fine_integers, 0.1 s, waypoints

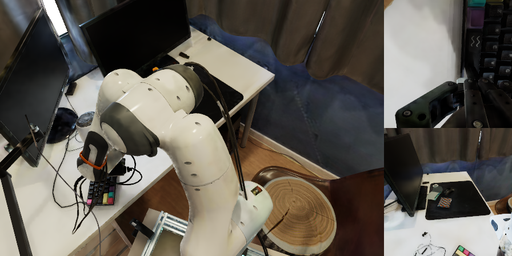R 494 -156 37, -1 1 -100, 90 43 0, 2. Camera 0 207 1044, 22 -55 -81, -93 -36 -1
49443,-15559,3689,-16744,-26468,-49,150

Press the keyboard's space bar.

49723,-15805,3043,-16541,-26695,-29,122
